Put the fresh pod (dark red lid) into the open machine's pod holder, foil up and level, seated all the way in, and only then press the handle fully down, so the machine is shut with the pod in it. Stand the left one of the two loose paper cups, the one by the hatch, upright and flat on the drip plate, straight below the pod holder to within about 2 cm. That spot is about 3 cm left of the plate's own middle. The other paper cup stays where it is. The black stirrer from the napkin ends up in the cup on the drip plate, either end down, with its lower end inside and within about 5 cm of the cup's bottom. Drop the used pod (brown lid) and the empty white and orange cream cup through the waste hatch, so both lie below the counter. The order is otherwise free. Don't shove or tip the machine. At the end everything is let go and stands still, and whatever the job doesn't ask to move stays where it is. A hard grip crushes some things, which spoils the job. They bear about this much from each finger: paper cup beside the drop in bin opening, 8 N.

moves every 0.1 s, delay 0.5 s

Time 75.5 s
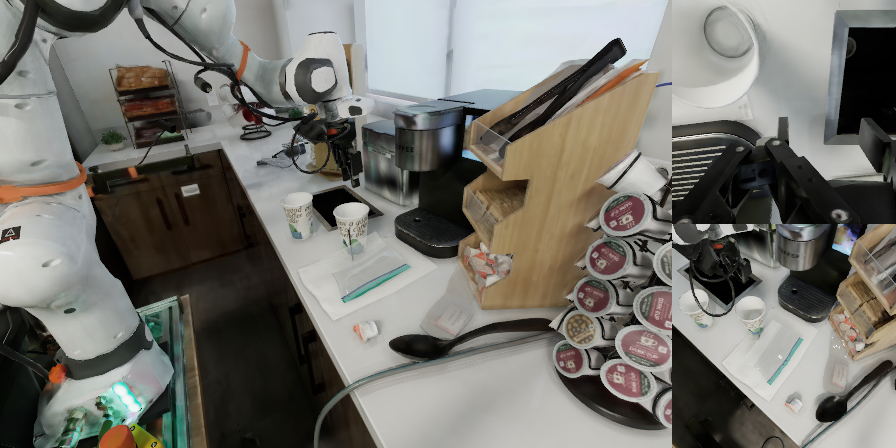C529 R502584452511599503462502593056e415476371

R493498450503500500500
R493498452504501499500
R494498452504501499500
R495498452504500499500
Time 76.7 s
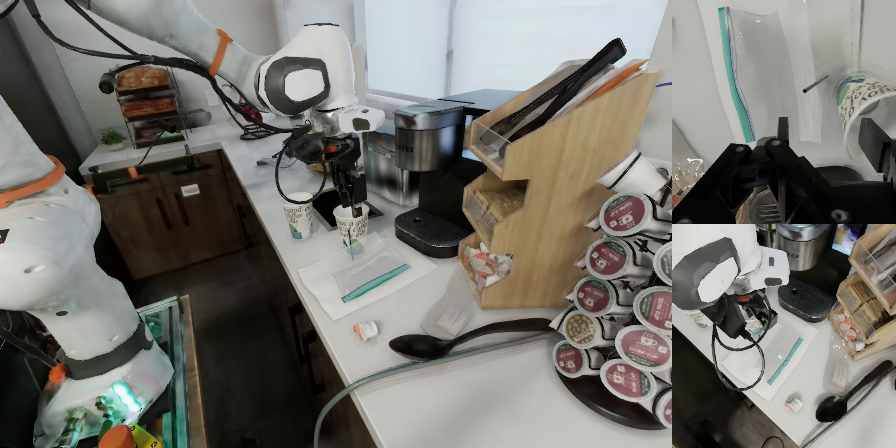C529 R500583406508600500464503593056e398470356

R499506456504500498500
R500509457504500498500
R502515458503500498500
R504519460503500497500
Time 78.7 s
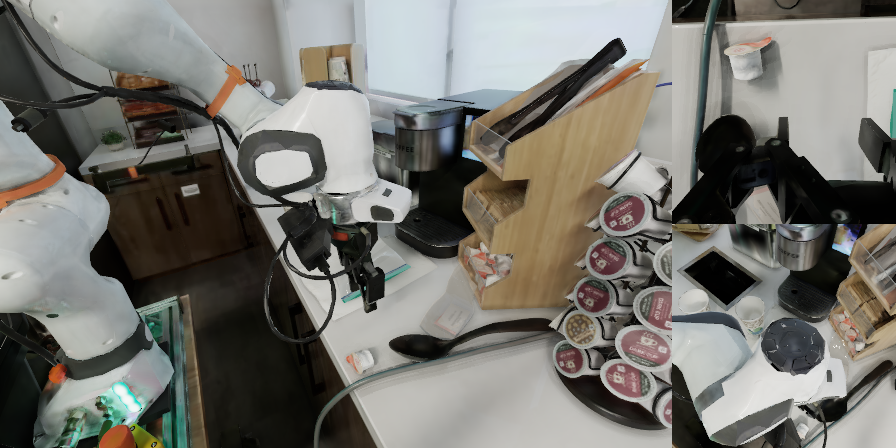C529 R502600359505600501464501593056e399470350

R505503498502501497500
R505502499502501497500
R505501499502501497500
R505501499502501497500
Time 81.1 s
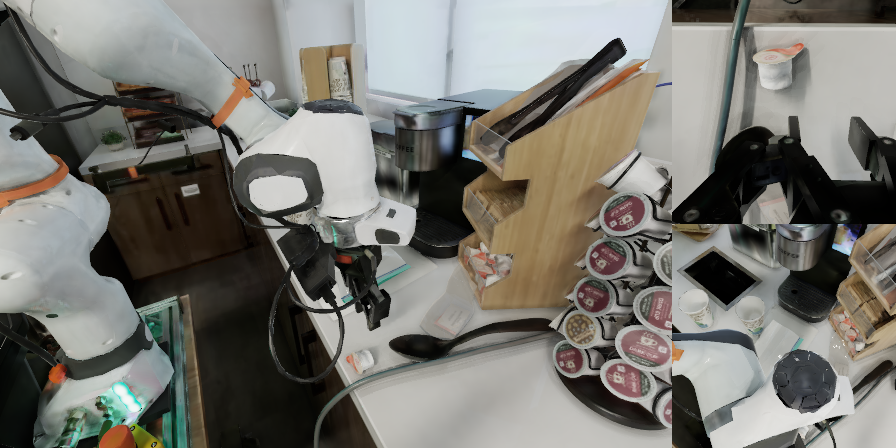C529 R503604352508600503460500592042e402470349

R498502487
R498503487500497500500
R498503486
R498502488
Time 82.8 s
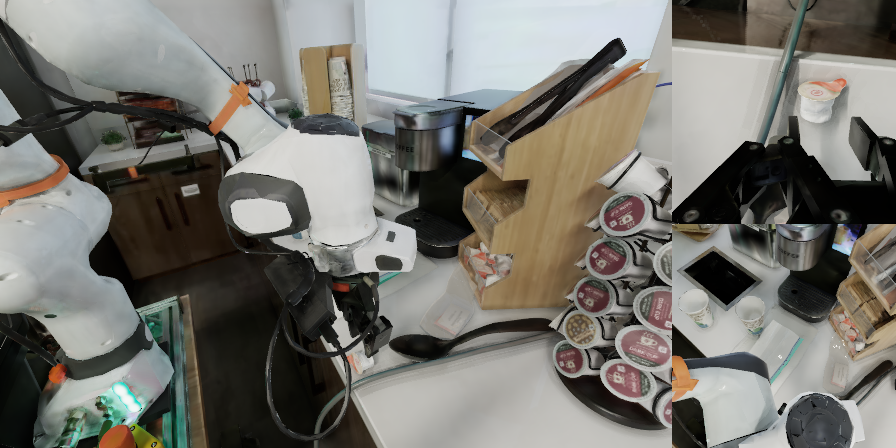C529 R500606341507600505453499588042e402470347

hold
R500509500
R500516500
R500521501
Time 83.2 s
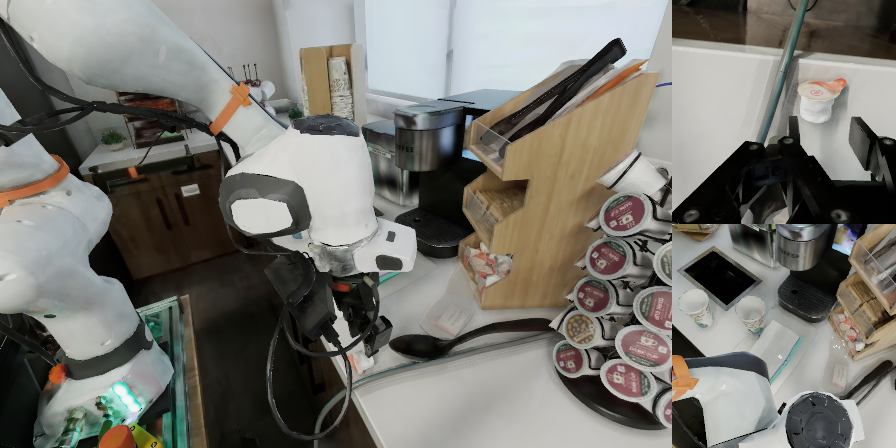C529 R500606341507600505452499588042e403471347

R500520501
R500518501
R501514502
R501512502
R501511503
R501510503
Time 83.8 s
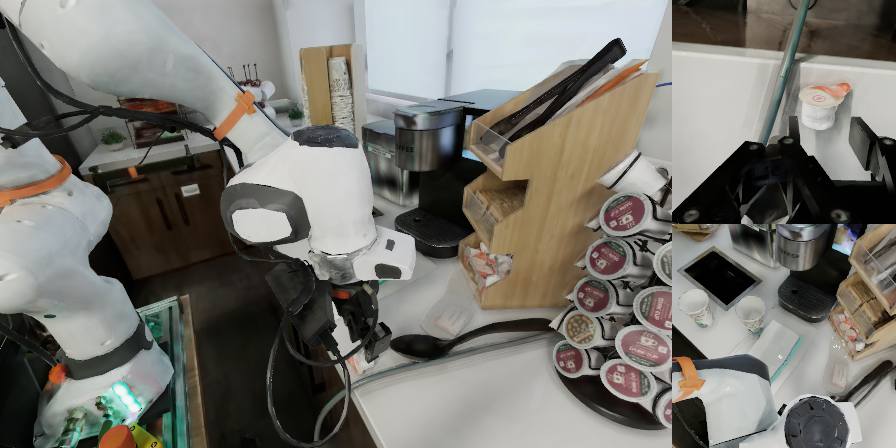C529 R500610341507600505453499588042e405471348

R501507503
R500506503
R500506503
R500504503
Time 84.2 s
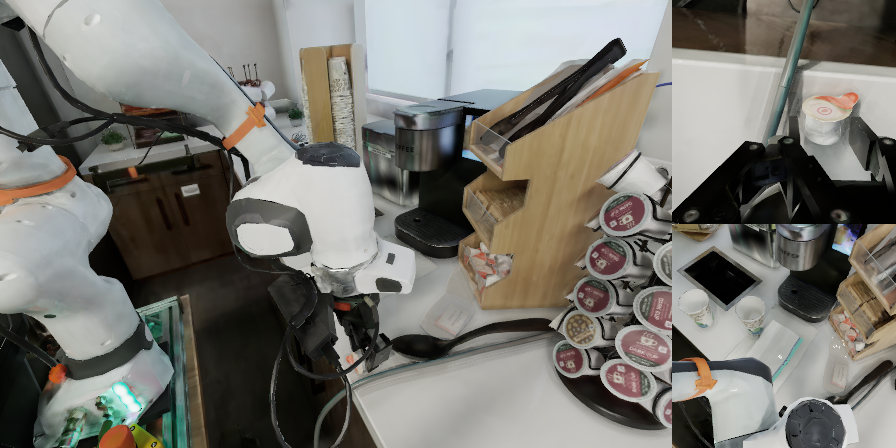C529 R500614341507600504453499588042e409472349

R500504503
R500502503
R500501503
R500501502500499500463
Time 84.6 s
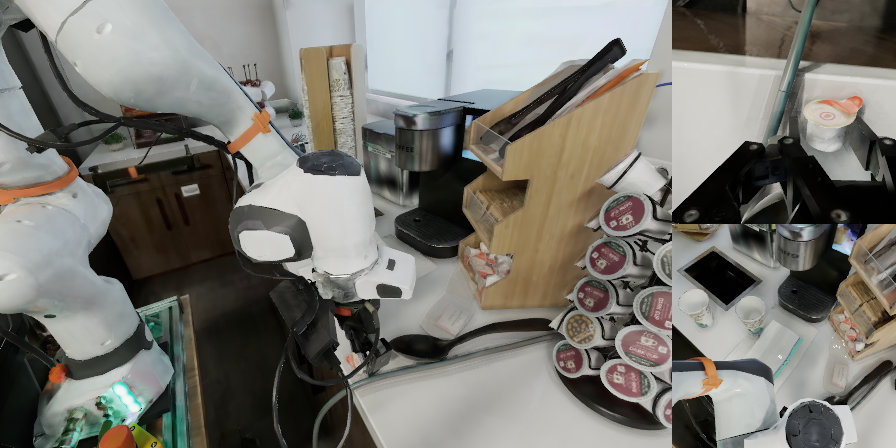C529 R500616341507600504453499588042e411472349

R500501502500499500463
R500501502500499499465
R500500502500499499475
R500500501500499500483
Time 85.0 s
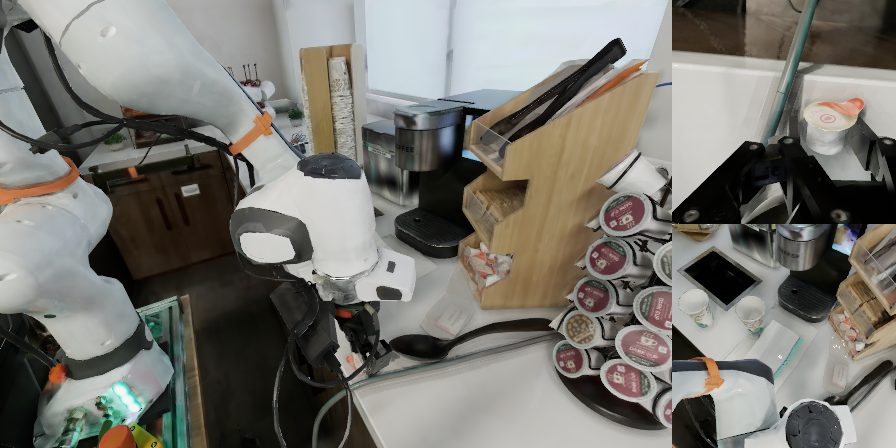C529 R500617341507600504453499588042e412473349

R499500500500500500483
R499500500500500500483
hold
hold
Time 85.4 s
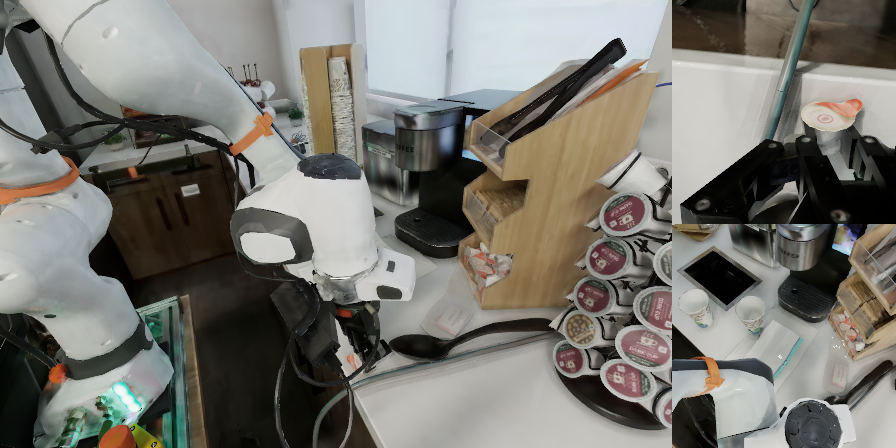C529 R500617341507600504452500588023e412473349

hold
hold
hold
hold
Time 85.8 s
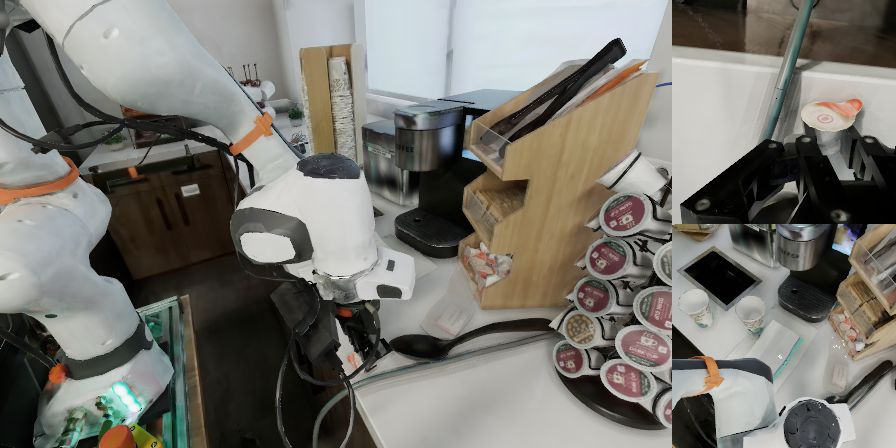C529 R500617342508600504452500588023e412472349

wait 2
R497483500
R496467501
R493452513499496501490
R490442525499494501490
R489445535498491500490
R488452540497490500490
R487462541496489500490
R486468540496489501490
R487471538495489501490
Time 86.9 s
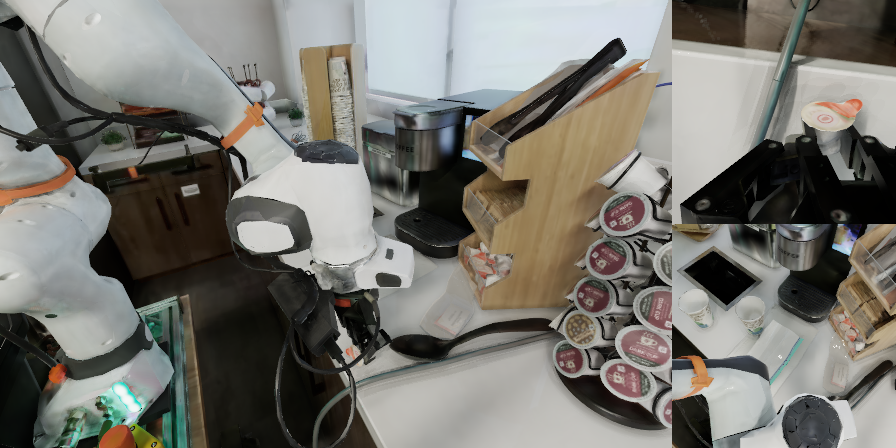C529 R500612343507600504449500586023e407471348

R488471537495489501490
R489470536495489501490
R491468536495489501490
R493468536494489501490
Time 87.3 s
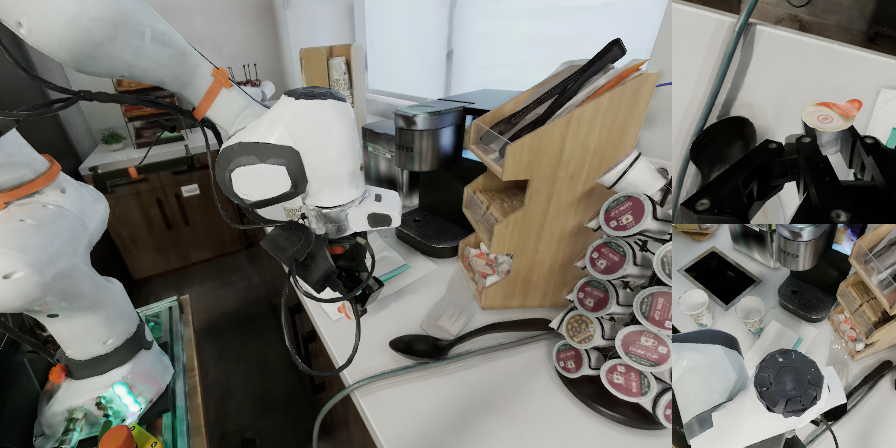C529 R498599355507600504439501579023e394470347

R495468537494489500490
R496471539494489500490
R497473540493488500490
R498475539493488500490
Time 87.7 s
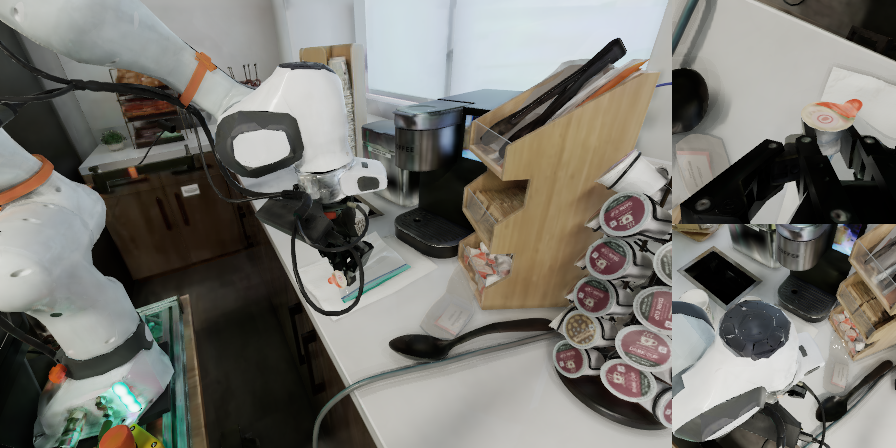C529 R494592370506600503428502569023e388470347

R499479540493487500490
R501482542493486500490
R502485542493485501490
R504488543492483501490
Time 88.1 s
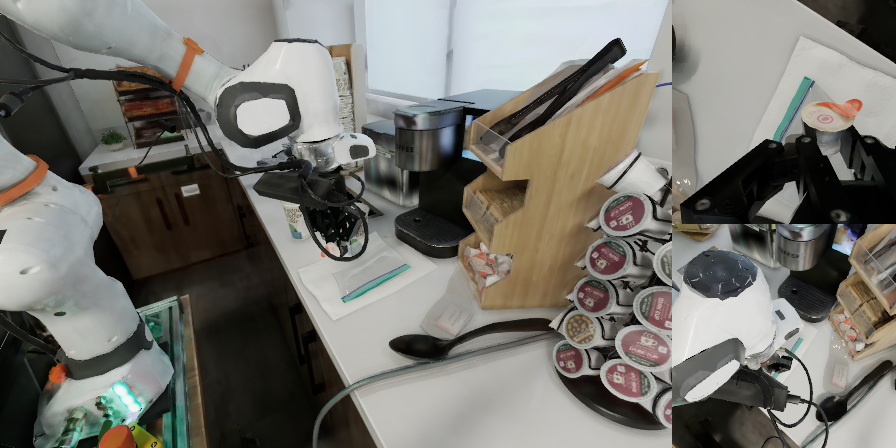C529 R491587381506600502420504560023e385470347

R506491544492482501490
R507493544492482501490
R508495546492482501490
R508495546492482501490
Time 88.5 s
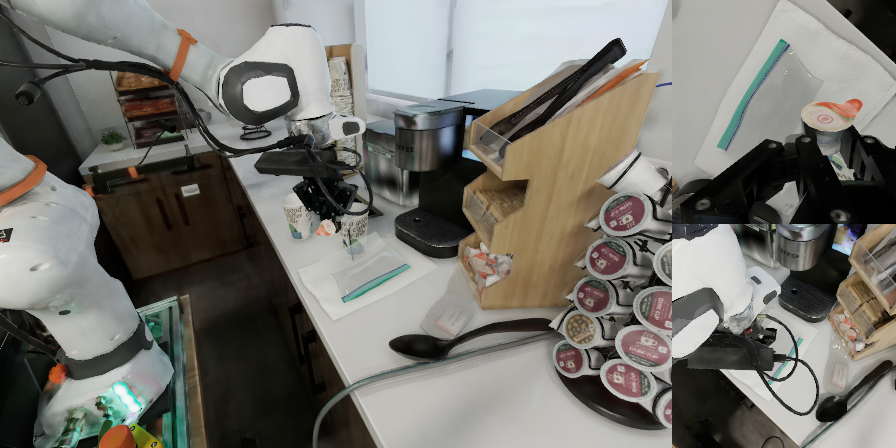C529 R489582395507600500412506547023e385470348

R509495546492482501490
R509495547492482501490
R509494548492482501490
R509495548493483501490
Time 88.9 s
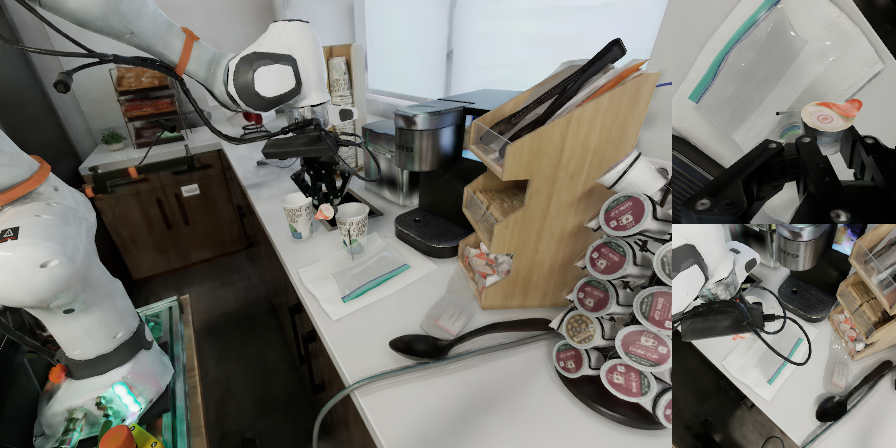C529 R488580411507600497404508528023e390469352

R509495549493482500490
R509495549493482500490
R509495548492482500490
R509496549492482500490
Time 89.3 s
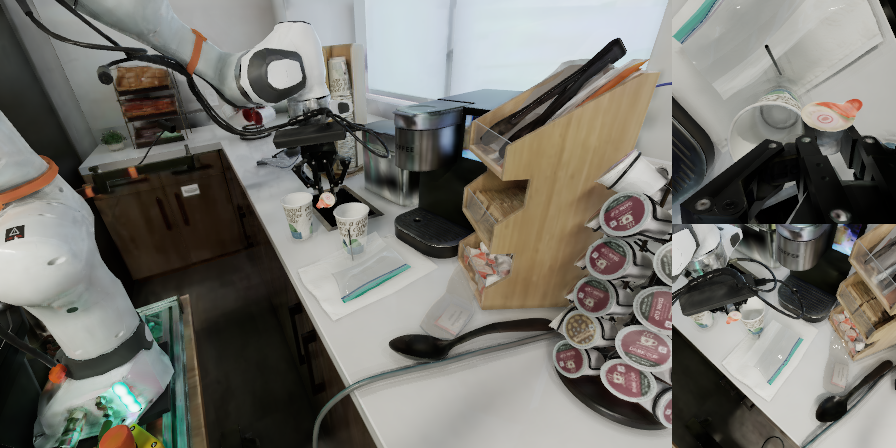C529 R488580423508600495401509512023e395470357

R510498550493482500490
R510500550493483500490
R511503550493482500490
R512505550493482500490
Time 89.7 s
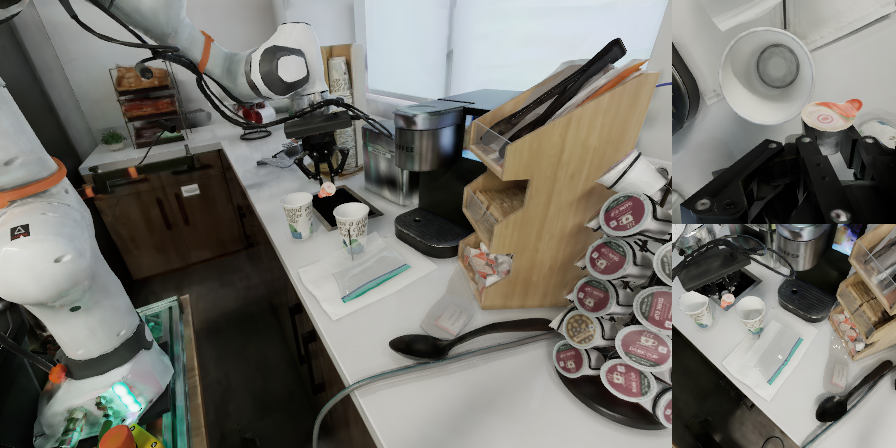C529 R487580437509599492401509493023e402471363

R512507550493481500490
R513509550493481500490
R513512549493481500490
R514514549493481500490
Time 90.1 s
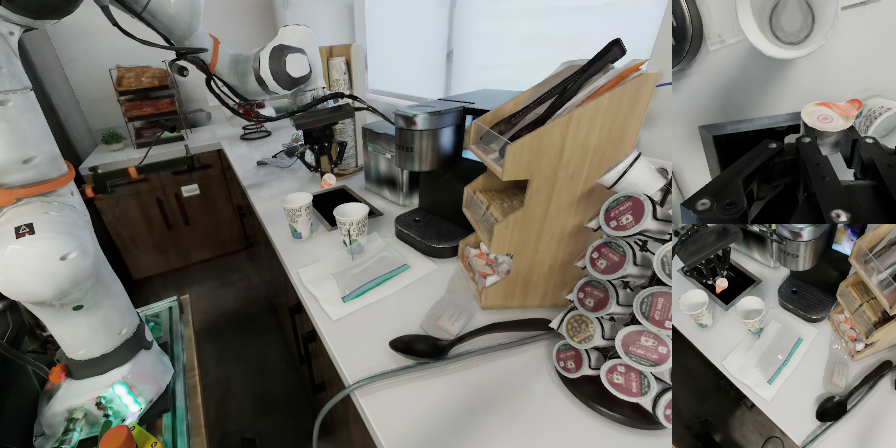C529 R487580451511599490404508475023e408474370

R514516549493482500490
R515516547493483500490
R514511536494488500490
R514508532495489500490
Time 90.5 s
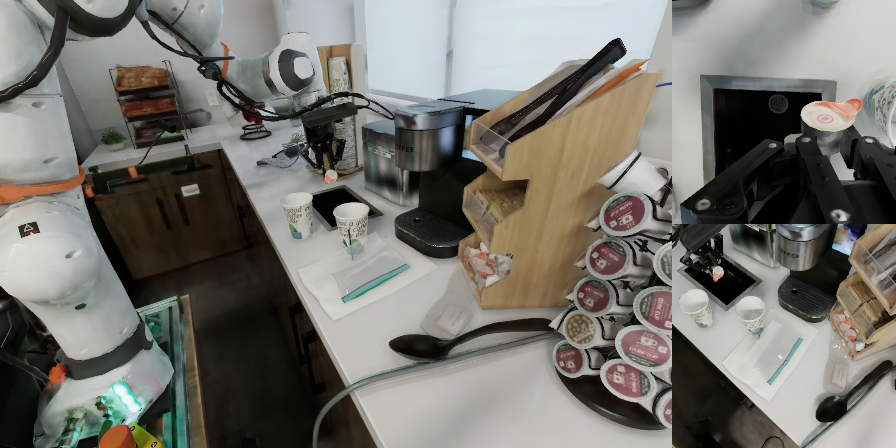C529 R487583465513598488411507456023e415478379

R514506528496490499490
R513504526496491499490
R511503522496493499490
R510502519496494499490
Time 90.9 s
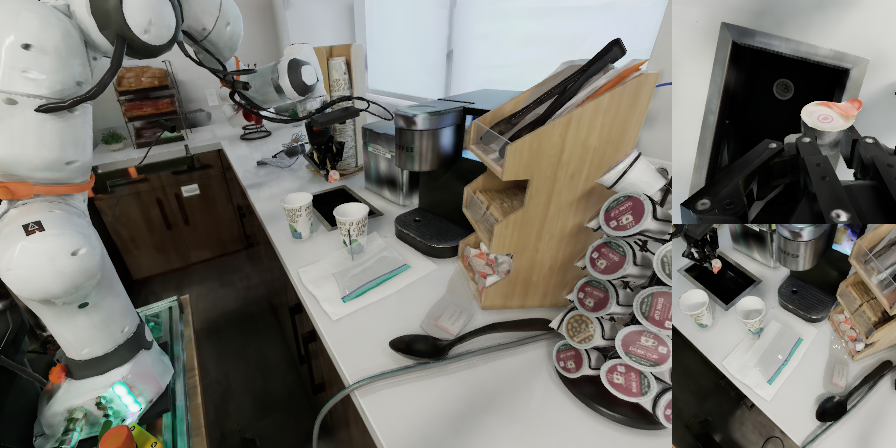C529 R488590479515598486422503438023e422486388

R510501516497495499490
R510501514497496499490
R510500512497496499490
R510500511497497499490
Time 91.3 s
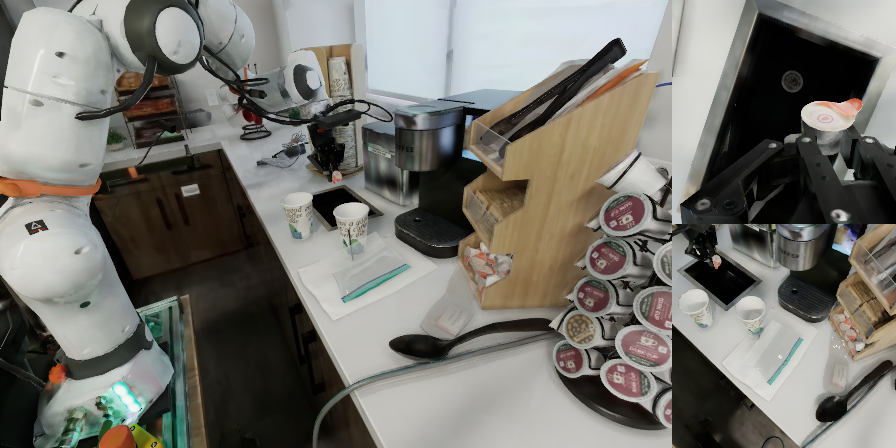C529 R489592485516598486428502431023e425490393

R509499509497498499490
R509498508498498499490
R509498507498499499490
R509497505
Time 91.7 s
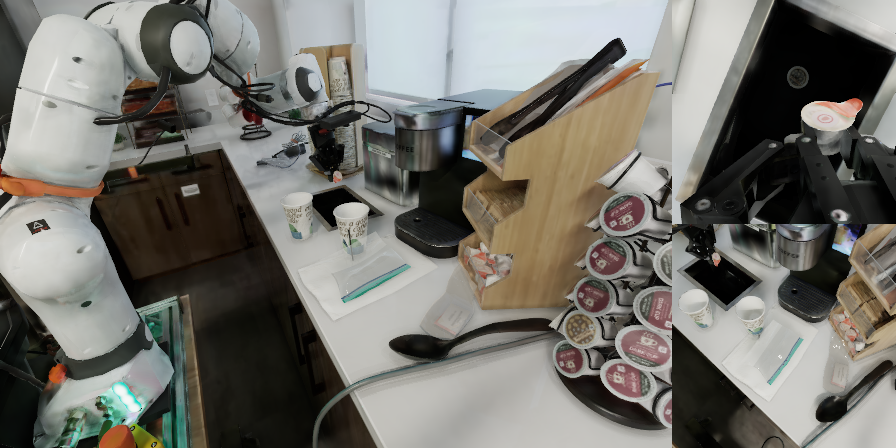C529 R490594490517598486432501426023e426494396

R509497504
R508496503498500498528
R508496502498500498528
R507496501498501499528
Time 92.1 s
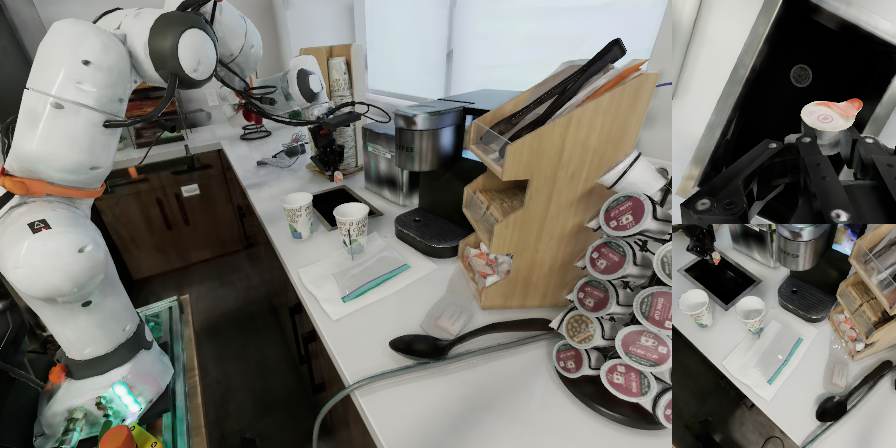C529 R490595492517598486435500424023e427496398

R507496501498501499519
R507497501498501499510
R505499502
R503500501
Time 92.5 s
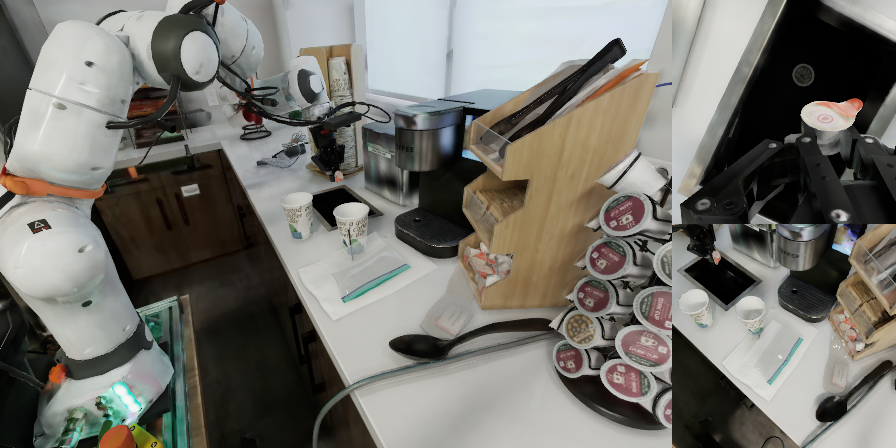C529 R491595493517597486436500423027e427496399

hold
hold
hold
hold
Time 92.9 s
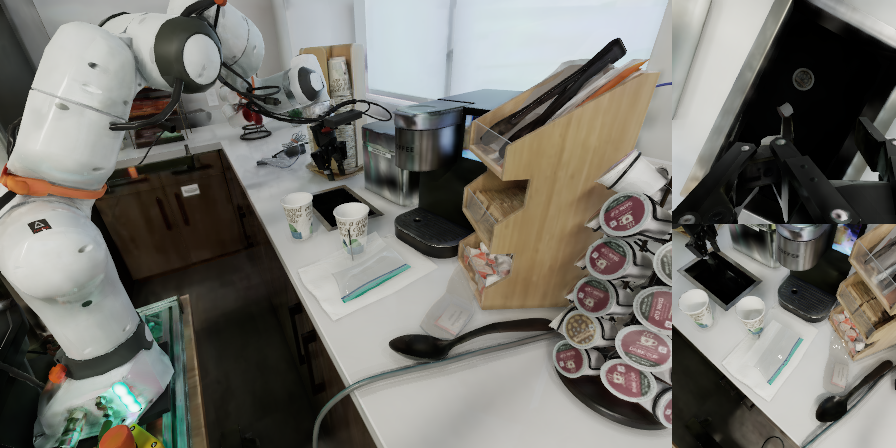C529 R492594493518597484436500423050e428497399

hold
hold
hold
hold
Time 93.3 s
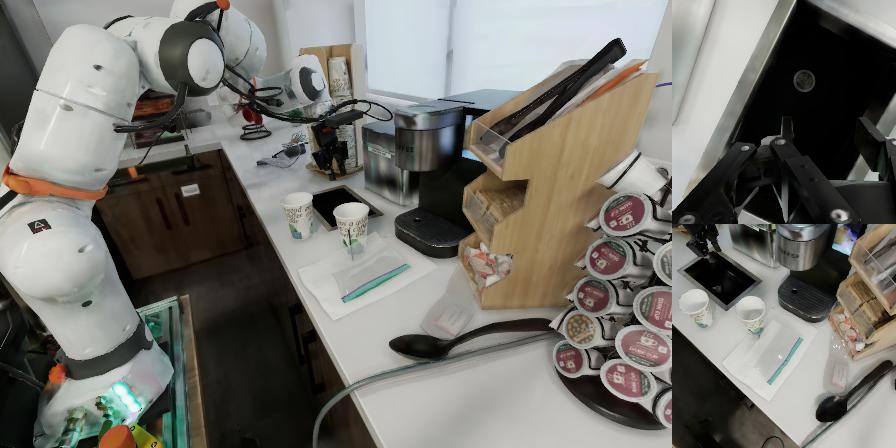C529 R493594493518597484436499423050e428498400

hold
hold
hold
hold
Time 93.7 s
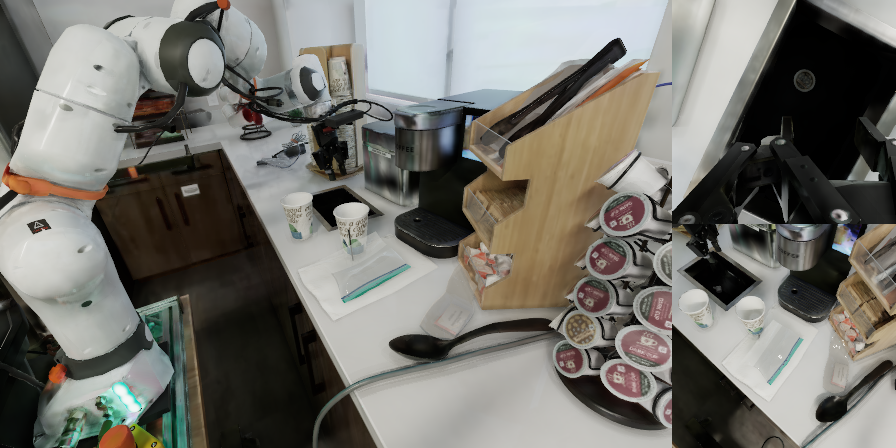C529 R493594493518597484435499424050e429498400

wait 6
R498489486500497494476
R497478473500494488476
R495466460501491482478
R493458450502489478488
R491459446502489478500
R491464444502489480500
R491472444502490482500
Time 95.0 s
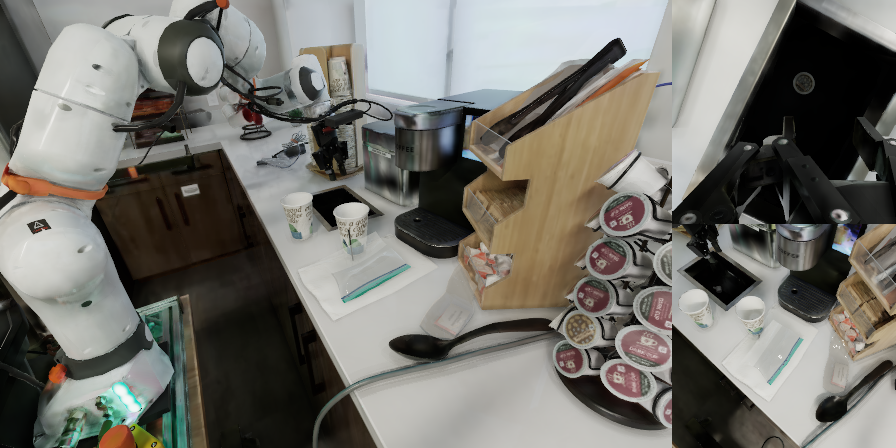C529 R493593491523596483437501423038e426495397

R492479445503491484500
R492483447503492486500
R492487447503492487500
R492489448503493488500
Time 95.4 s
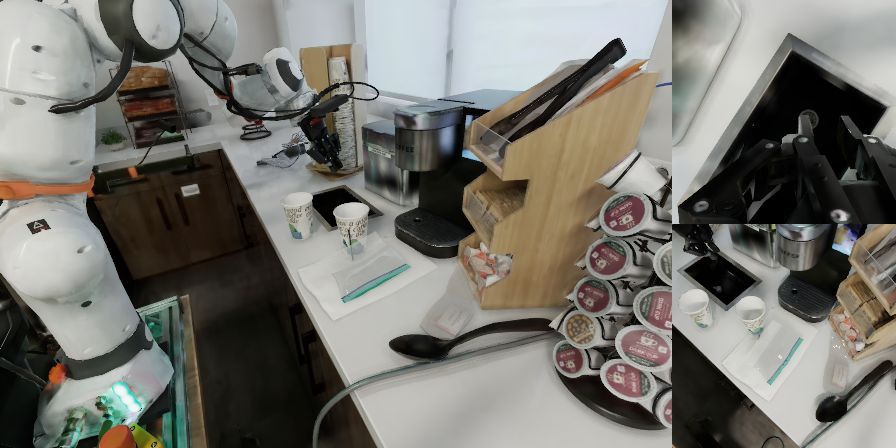C529 R493582481542590486446512417026e418484388

R493491450503493489500
R493493450504493490500
R493493451504493490500
R493493451504493490500
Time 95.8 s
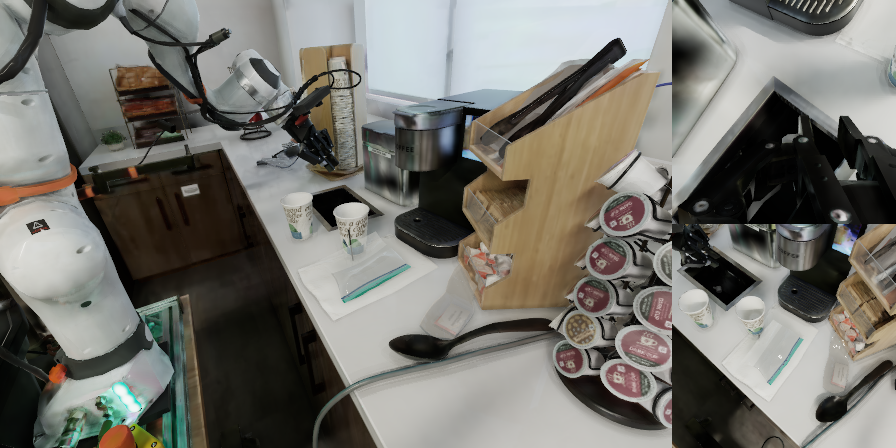C529 R491576466558581489456520412026e406475374

R493493452503493490500
R492492452503493490500
R492492454504493490500
R493491454504493490500
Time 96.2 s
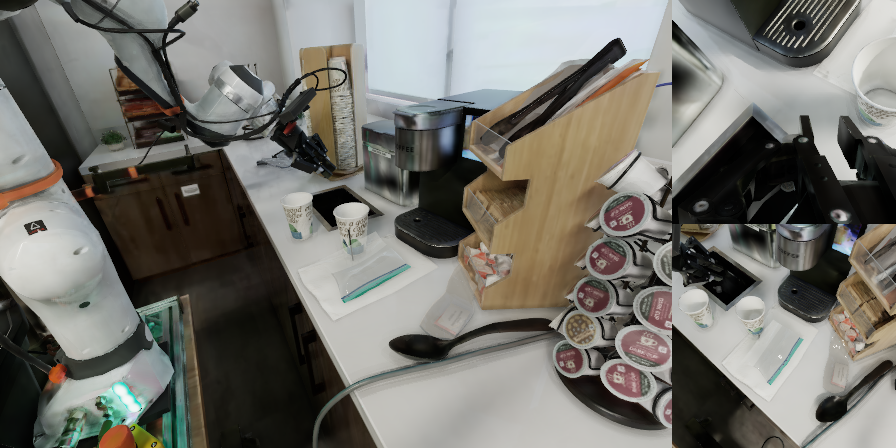C529 R490575451568573493465525410026e397471363

R493491453504493490500
R493490454504494490500
R494492454504493489500
R494494454504493489500
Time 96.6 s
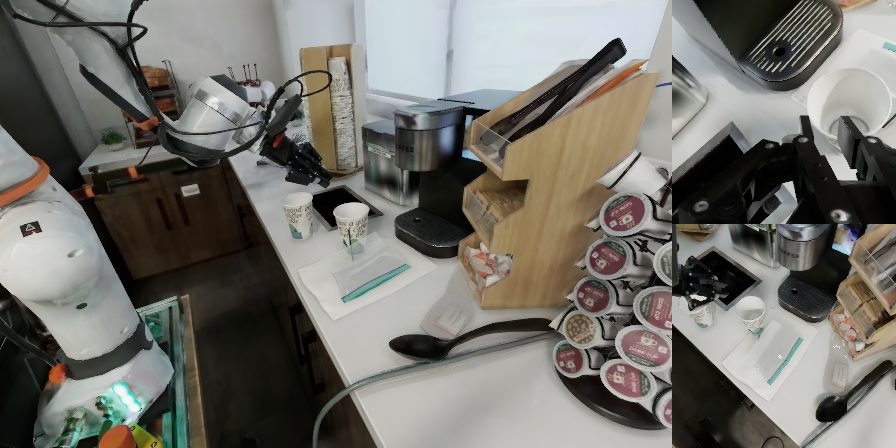C529 R488574436577564498474528408026e387470353

R495496455504493489500
R499509465504495492500
R502518477503497495500
R505523488503498498500
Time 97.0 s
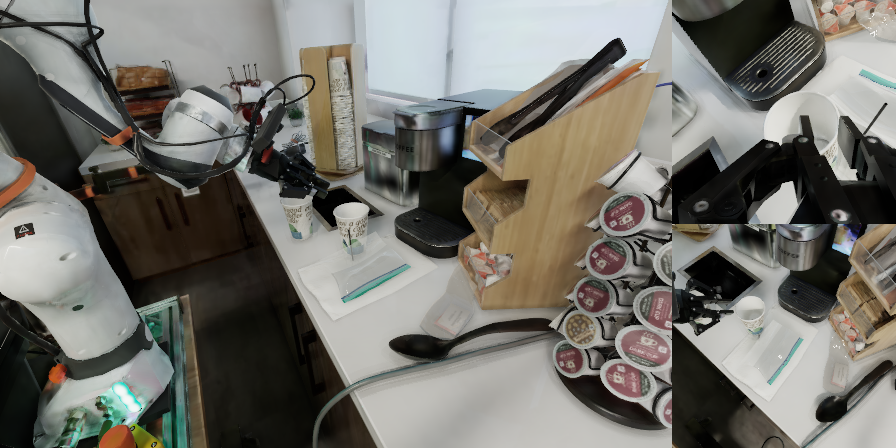C529 R487574421584555503483531406026e377471345

R509522494
R512521499
R513519503
R512517506
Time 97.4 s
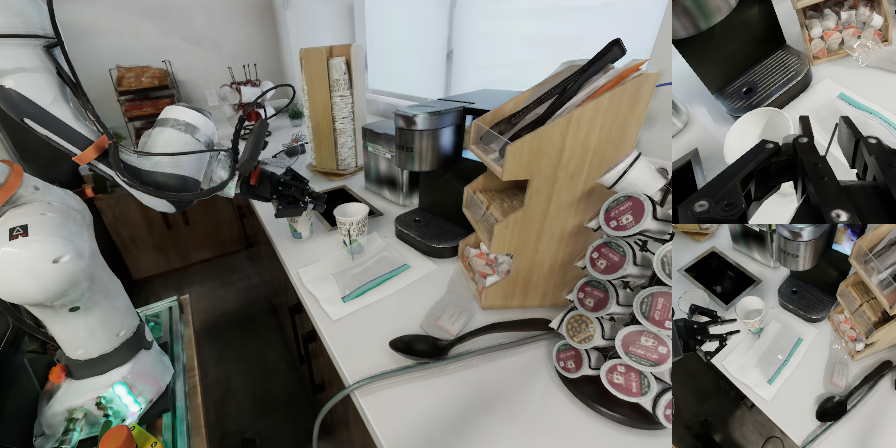C529 R486576408589545509493533406026e369473339

R512513508
R512510510
R512508511e522495519
R512508512e522496519
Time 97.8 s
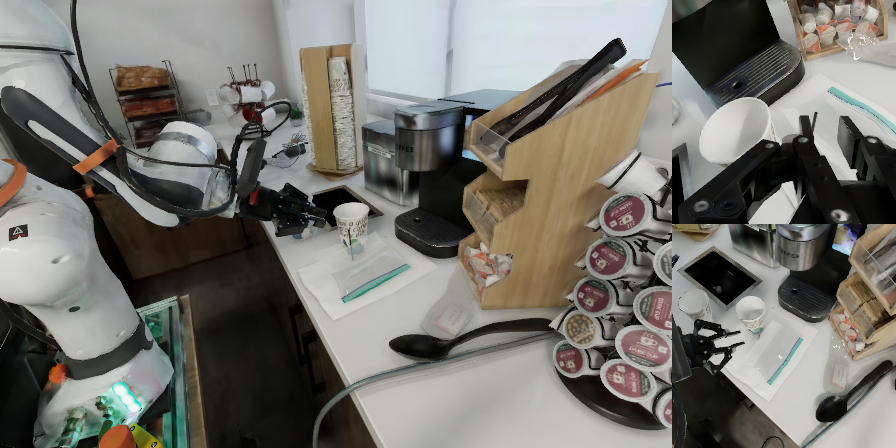C529 R486582404590543511495534406026e372472340

R512508511
R512506510
R512503509
R511500509
